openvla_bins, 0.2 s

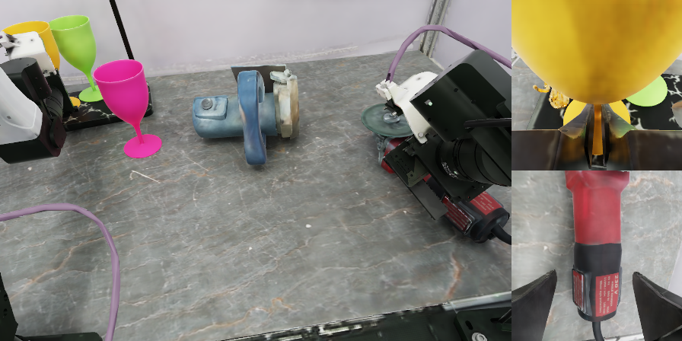R 272 9 495, 11 -2 99, 78 -61 -10, 80. L -422 -160 733, -38 -58 72, 92 -29 26, 8. Camera 441, -4 -73 -68

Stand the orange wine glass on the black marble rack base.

128 128 128 128 128 128 234 127 131 130 128 128 128 0
